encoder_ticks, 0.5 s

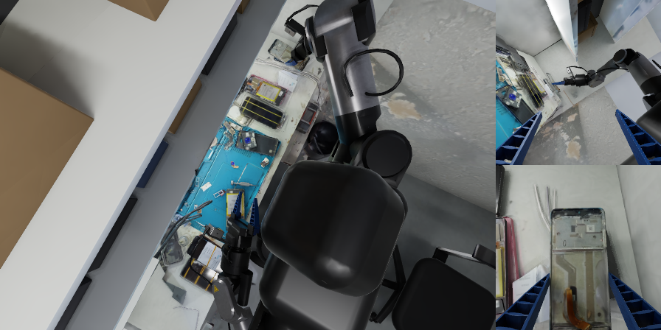R joints 76 -148 23 -81 95 46 152, 284 -624 60, 42 -5 -91, -11 -99 0, 76. L joints 16 45 -33 -125 -36 -39 -27, 186 -13 206, 30 -94 17, -50 0 86, 97. Camera 180 -3 940, 7 -14 -99, -89 -45 0
2908,369,2306,1130,3124,2577,3772,76,2235,2560,1676,621,1639,1602,1745,97

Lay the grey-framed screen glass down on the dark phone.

2956,357,2299,1165,3105,2604,3787,65,2235,2560,1676,621,1639,1602,1745,98
